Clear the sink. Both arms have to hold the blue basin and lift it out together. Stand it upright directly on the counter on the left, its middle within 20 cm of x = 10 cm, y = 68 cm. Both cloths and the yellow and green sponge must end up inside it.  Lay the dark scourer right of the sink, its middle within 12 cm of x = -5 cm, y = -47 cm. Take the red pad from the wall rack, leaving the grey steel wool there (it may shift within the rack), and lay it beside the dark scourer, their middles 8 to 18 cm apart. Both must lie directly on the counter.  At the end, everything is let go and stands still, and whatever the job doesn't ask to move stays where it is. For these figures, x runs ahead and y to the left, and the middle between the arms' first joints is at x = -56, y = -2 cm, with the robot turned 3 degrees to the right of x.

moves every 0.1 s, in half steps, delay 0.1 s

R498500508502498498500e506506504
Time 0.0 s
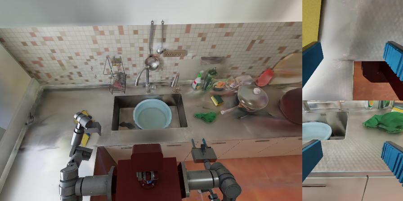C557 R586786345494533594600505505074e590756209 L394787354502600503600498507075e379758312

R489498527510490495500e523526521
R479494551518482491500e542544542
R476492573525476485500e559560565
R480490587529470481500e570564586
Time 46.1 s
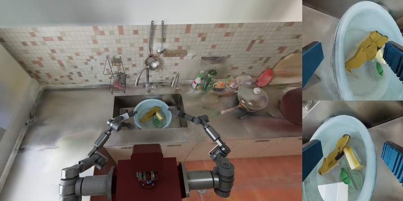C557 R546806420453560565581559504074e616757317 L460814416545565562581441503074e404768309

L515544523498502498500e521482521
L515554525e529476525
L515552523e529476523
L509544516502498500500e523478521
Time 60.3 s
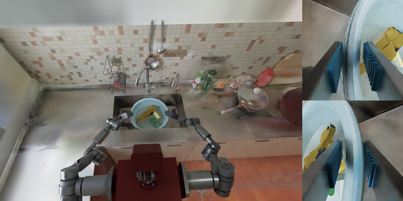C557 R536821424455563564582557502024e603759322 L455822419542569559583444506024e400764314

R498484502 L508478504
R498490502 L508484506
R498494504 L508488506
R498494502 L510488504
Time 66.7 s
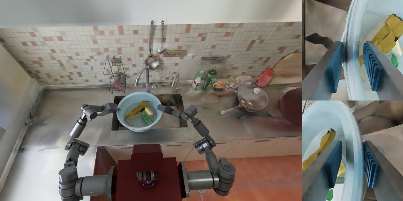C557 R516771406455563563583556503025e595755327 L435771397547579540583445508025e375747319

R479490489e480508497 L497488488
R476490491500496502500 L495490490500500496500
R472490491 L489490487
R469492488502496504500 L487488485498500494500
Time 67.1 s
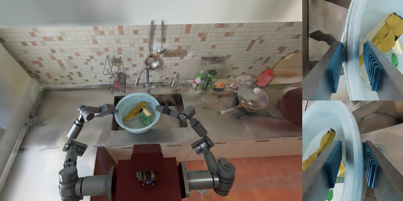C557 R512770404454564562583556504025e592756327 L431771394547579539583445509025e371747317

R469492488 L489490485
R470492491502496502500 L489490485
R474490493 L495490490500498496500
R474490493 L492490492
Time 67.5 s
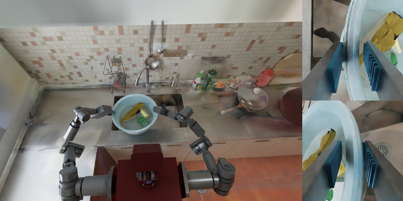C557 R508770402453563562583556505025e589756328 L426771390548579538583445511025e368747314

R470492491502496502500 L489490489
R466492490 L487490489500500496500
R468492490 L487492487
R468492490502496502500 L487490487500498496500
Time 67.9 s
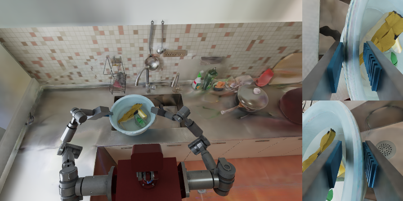C557 R503770401453563561583556506025e586755328 L421771388548579538583445512025e365747312

R474492493 L492490492
R474492495 L492492494
R468492494502496504500 L488492491
R464492492502494504500 L484490491500498496500
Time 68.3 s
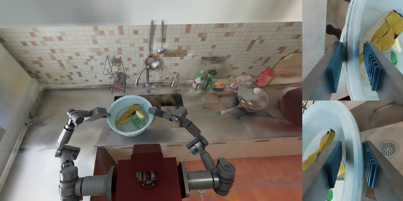C557 R498770400452563561583556507024e583755328 L417771385547580538582445513025e362747309

R464492492 L482490491
R466492492 L484492491
R474490495 L494492494
R472492495502496502500 L492492494500498496500
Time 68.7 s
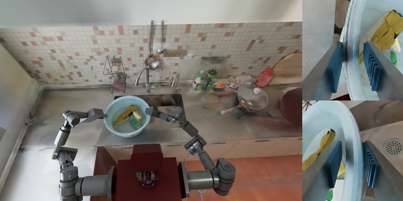C557 R493770399451563560582556508024e579753329 L412771383547580538582445514025e359747306

R468492496e492484510 L486490493
R464492494500494502500e492482510 L484492493
R464490494502494502500 L484492493
R464490494 L484492493502498496500
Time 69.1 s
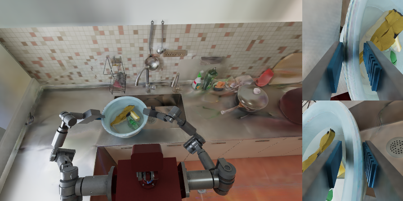C557 R488770398450564559582556510024e577751330 L407771381547580538582445516025e356747303

R472492495 L492490496
R472492497502496504500 L492492496
R466492496500494504500 L486492495500498496500
R500500500500500500500 L500500500500500500500
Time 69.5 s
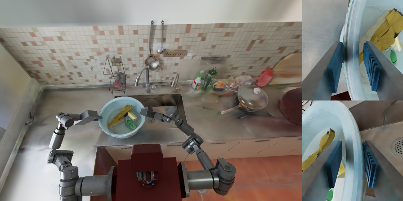C557 R482770397448563558582556512024e574751330 L402773379545581537582446517025e354747301

R500500500500500500500 L500500500500500500500
R498496498 L516494501
R512494501 L524492507
R518492501 L530490509
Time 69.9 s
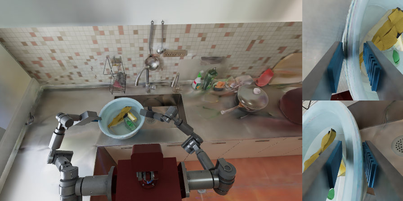C557 R485771397449564558582556511024e575751330 L403773379545582537583447517024e355747302

R518492501 L529490511
R518492501 L529490511
R518492501 L532490510
R518492501 L532490510
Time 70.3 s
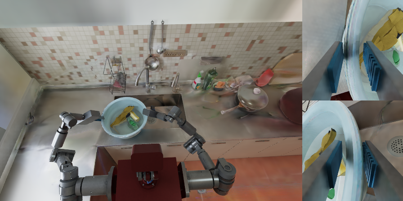C557 R490771398449564558582556511024e579752330 L408773380544582537583447517024e357748304

R518494501 L529490511
R516494501 L529490511
R518494503 L530490509
R518492501 L532490510
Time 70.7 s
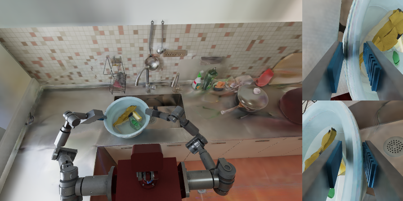C557 R494771398449564558582556511024e582753330 L413773382544582537583447517024e360748307

R518492501 L531490512
R508494500 L520490509
R498494500 L512490505
R494492500 L508490502
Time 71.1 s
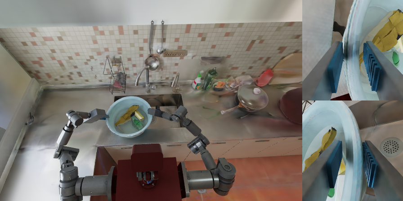C557 R498771398449564558582556511024e585753329 L416773383544582537583447517024e361748308

R494492498 L508492504
R494492498 L508492504
R494494500 L508490502
R492492500 L508488502
R488492499 L506486504
R486492499 L502484504
R482490497 L502484502502500494500
R478490497 L498486500502500494500
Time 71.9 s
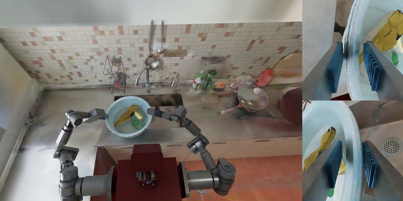C557 R496770398449564558583555511024e583753329 L414771383544582537583447517024e360747308

R474492497e482506495 L494486498502500494500
R470492495502498504500e480504495 L492486496
R468490494502496504500 L490484496
R466490494 L488484495502498496500
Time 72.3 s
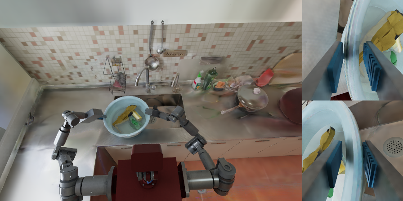C557 R492771398449564558582555511024e580753329 L410770382545581537583446517024e358747306

R464490494 L486486495504498494500
R470490497 L492488498502498494500
R470490495502496504500 L492490498
R468490494502496504500 L488490495
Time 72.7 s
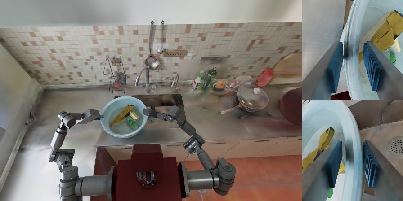C557 R487770398449564557582555512024e576752330 L406769381545581539582446518025e356747303

R466492494 L486490493
R464492494502496504500 L486490493502498496500
R464490494502496504500 L486492495
R466490494e490484507 L486492495502498496500
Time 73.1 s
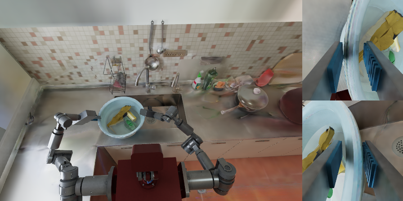C557 R482771397448564557582555513024e573750330 L400769379544581539582446519025e353746300

R464492494502496502500e490482509 L486492495
R464492494502494504500 L486492495500496496500
R464490494502496504500 L486492495
R464492494 L484492495
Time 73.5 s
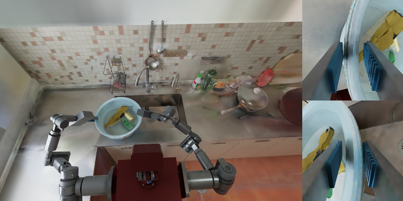C557 R476771397447564556582555515024e570748331 L395769377543581540582446520025e351746297

R462492494500496504500 L484494495
R468492494500496504500 L490494496502498496500
R468492494 L490494498
R466494494502496504500 L486496497
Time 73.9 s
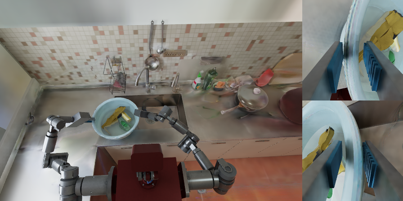C557 R471771397446564555582555516024e566746331 L390770376543581540581446521025e349746295

R472494495e494486506 L494494500
R476496495e494486506 L496496502
R474498495 L494500500
R480496495
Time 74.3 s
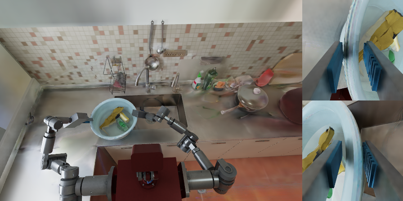C557 R467773396446563555582556516024e564745331 L386771375543581540581446521025e348746293

R482496497 L502498504
R480498497 L500498504
R484502495 L504502502
R490504496 L508506502
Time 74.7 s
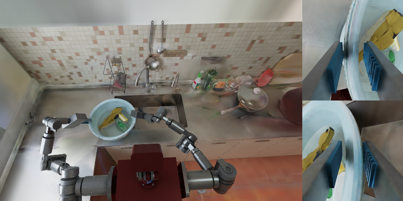C557 R465774396446563555581556517024e563745330 L385772374543581540581446521025e348746292

R490500496 L510502504
R490498498 L510500504
R500500500500500500500 L500500500500500500500
R500500500 L500500500500500500500
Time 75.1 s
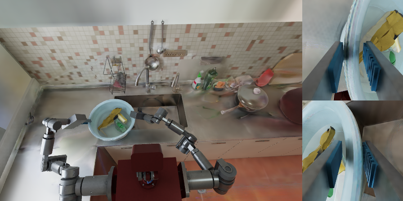C557 R464775395445563555581556517024e562745330 L384774374543581540582446521024e348747291

R490484496 L510484504
R496486500 L506486502
R496480500 L506484502
R494472500 L508474504
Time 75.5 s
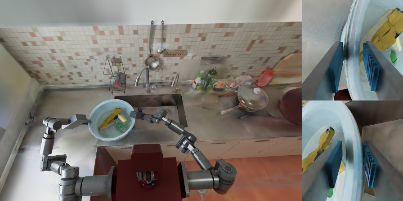C557 R464774395445564555581556516024e562744330 L384774374543582539582447522023e348746292

R494468500 L506468504
R494468500 L506468504
R494470498 L508470504
R494470498 L506470504
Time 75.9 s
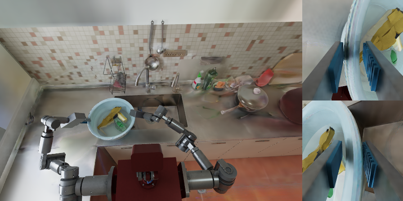C557 R464769395446563555581556517024e561742332 L384768374542582539582447522023e347743293

R494470500 L506470502
R494470500 L506470502
R494470500 L506468504
R494470500 L508470504
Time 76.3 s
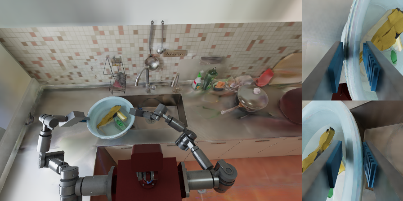C557 R464764395445563555581556517024e561739333 L383763374542582539582447522023e347741295

R496478500 L508480504
R496490498 L506488504
R494494498 L506492502
R494492500 L508494502
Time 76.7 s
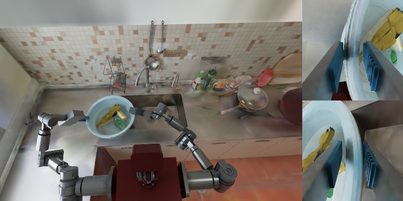C557 R464762395445563555581556516024e560738333 L384762374542582539582447522023e346739296

R494492500 L508494504
R494494500 L506492504
R494494500 L506492504
R494492500 L506492502
R496492498 L506492502
R494496498 L508498504
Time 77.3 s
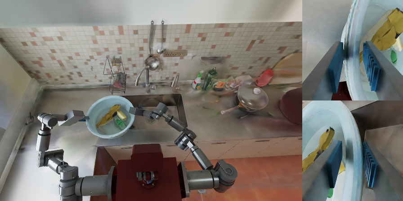C557 R464762395445563555581556517024e560739333 L383762374542582539582447522024e346740296

R494500500 L508502504
R494506500 L508506504
R494508500 L508506504
R494504500 L506504502
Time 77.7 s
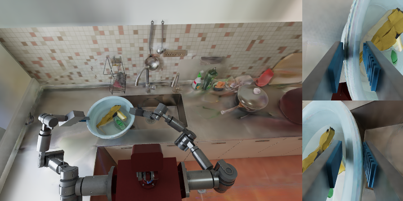C557 R464764395446564555581556516024e560740332 L383764374542582539582448522024e347741295

R494504500 L506504502
R494504500 L508504504
R494504498 L508504504
R494502500 L508502504
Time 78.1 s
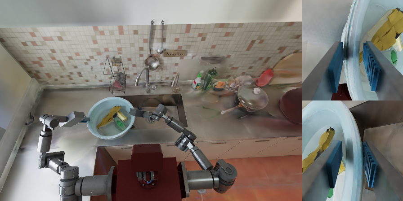C557 R464767395446564555582556516024e561741332 L384766374542582539582447522024e347742294

R494500500 L508500504
R494500500 L508500504
R494500498 L508500504
R494498498 L508500504
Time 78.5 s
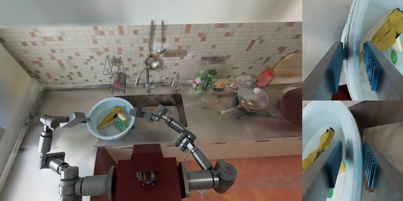C557 R464768395446564555582555516024e561742331 L384768374542582539582448522024e347743294

R494498500 L508498504
R494498500 L506496504
R492496500e508496504 L506496504
R494496500e508494506 L508498504
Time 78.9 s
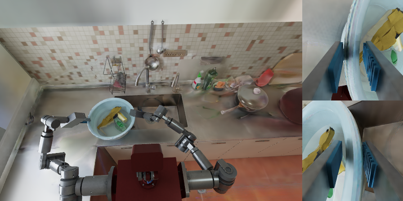C557 R464769395446564555582555516024e561742331 L383769374542582539582448522024e347744293

R494496500 L508498504
R494498498 L508496502
R494498498 L508496502
R494498500 L508498504
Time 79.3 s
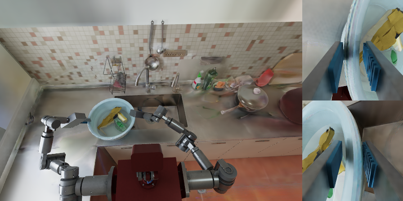C557 R464771395446564555582555516024e562742331 L384770374542582539582448522024e347744293

R492494500 L508496504
R492494498 L508496504
R494496498 L508496504
R494496500 L508496504
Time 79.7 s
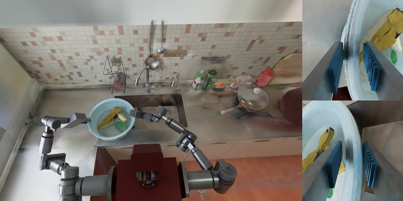C557 R464771395446564555582555516024e562742331 L384771374542582539582448522024e348745293

R494496500 L508498504
R492494498 L508496504
R492494498 L508494504
R494492500 L506492504
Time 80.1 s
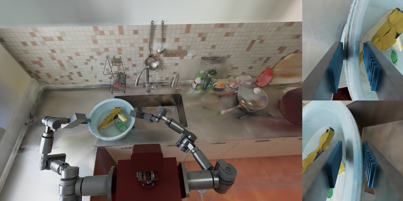C557 R464772395446564555582555516024e562743331 L384772374542582539582448522024e348745292

R494492500 L508492504
R494494498 L508492504
R494492498 L506492504
R492492500 L508492502
R494492500 L508492502
R494492498 L508492504
R492492498 L508492504
R494492500 L508492504
R494492498 L508492504
R494494498 L508492504
R494492500 L508494504
R492492498 L508492504
R492492498 L508492504
R494496500 L508498502
R494500498 L506500502
R494502498 L508502504
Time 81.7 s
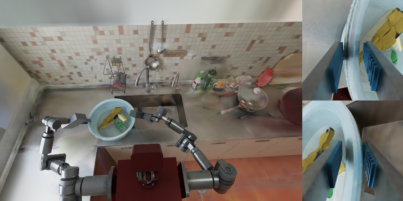C557 R464773395446564555582555516024e562743331 L384772374542582539582448522024e348746292

R494504500 L508504504
R494504500 L508504504
R492504498 L508504504
R494504500 L506504504
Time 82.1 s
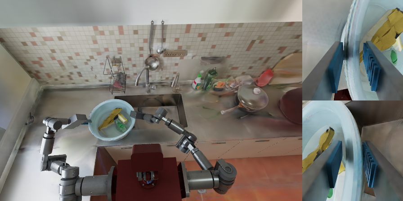C557 R464775396446563555582555517024e562744330 L384774374542582540582447522024e348747291

R494504500 L506506502
R494500498 L508502502
R494500498 L508504502
R494504498 L506506502
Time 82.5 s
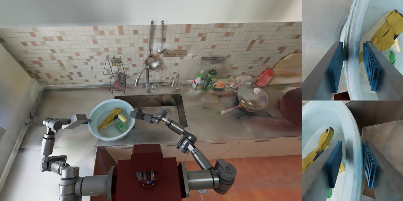C557 R464775396445562556581556517024e562745330 L384775375542581541582446521024e348748291

R494504498 L506506500
R494500498e506496504 L506502500
R496500498e508496504 L506502500
R496504498 L506504500
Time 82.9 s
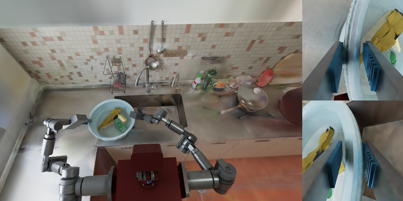C557 R463776396444562556581556518024e563745330 L384776375543580541581446521023e349749290

R496504498 L504506500
R496504498 L504506500
R496502498 L504502500
R498502498 L504502502
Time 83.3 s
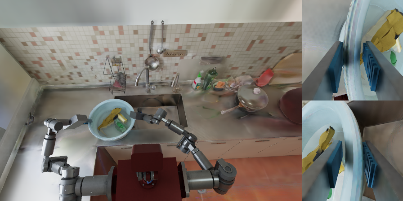C557 R463776396444561556580557518023e563745330 L384776375543580542581446520023e349749290

R498502500 L504504502
R498502500 L504504500
R498502498 L504504500
R498504498 L504504500
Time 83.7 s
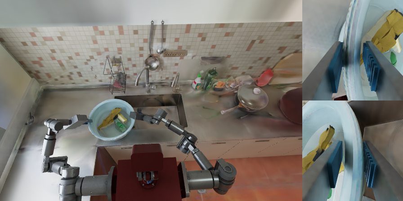C557 R463777396444561555580557518023e563746330 L385777376543580542581445520024e349749290

R498504500 L504506500
L504504500
R498502500 L502504498
R498504500 L502504498
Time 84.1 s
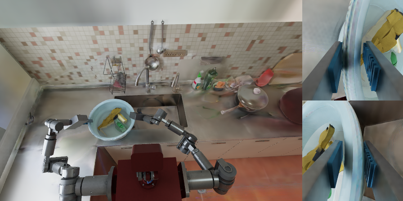C557 R462778395443561555580557518023e563746330 L385777376544579542581445519024e349750290

R500504500 L502506500
R500504500 L502506500
L502504498
hold
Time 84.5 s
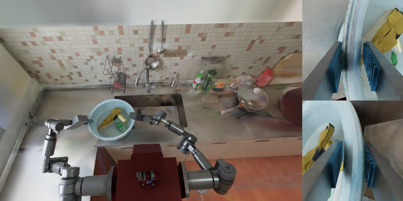C557 R462778395443561555580558519022e563746329 L385778376544579543581445519023e350750290

hold
hold
hold
R500500500500500502540
R500500502500500502540
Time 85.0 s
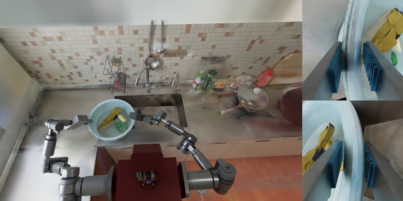C557 R461778394442560555579559519045e563746329 L385778376544579543581445519023e350750289

R502502502500500500529
R502500500500500500512
hold
hold
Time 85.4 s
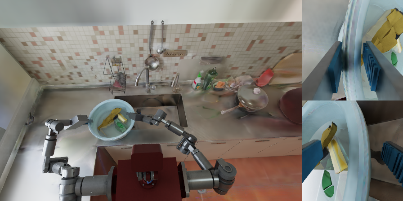C557 R461778394442560555578559519074e563746330 L385778376544579543581445519023e350750289

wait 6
R506480494e506492506
R523434479e523478521
R538408466e535466530
R534430470500500498500e527472523
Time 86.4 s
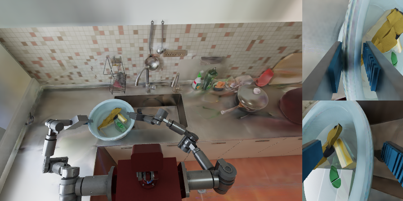C557 R465766389441560554578559519074e566744332 L385778376544579543581445519023e350750289

R517470487e510486508
R506494500
hold
hold
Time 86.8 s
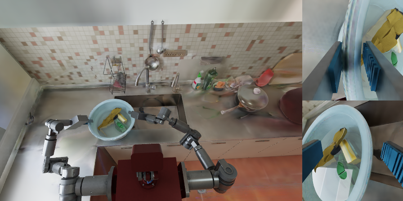C557 R467762388442560554579559519074e569742334 L385778376544579543581445519023e350750289

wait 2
R504504498496500502500e504504498
R514520491486500505500e514518495
R527536483473500511500e527534489
R539546476461498518500e539550482
R552548471453498526500e551562473
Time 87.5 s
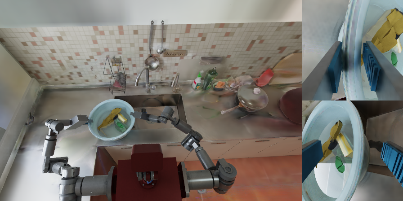C557 R472768384436564542573568508074e574748331 L385778376544579543581445519023e350750289

R562542469448500533500e558568463
R572528472452502538500e562568453
R583514478456506544500e565568443
R597504491460510546500e567564435
